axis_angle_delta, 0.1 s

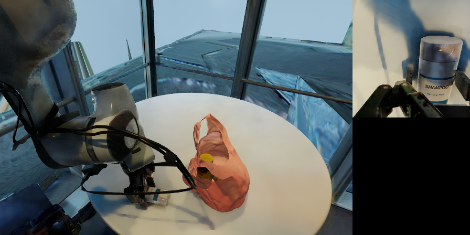R 402 -73 11, 10 -18 -98, 88 48 0, 62. Camera 163 -389 525, 64 56 -53, 67 -75 1

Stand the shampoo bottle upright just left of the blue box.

position: 0.1 -0.1 0.0; rotation: -0.11 -0.94 0.32 0.1; gripper: 2.1
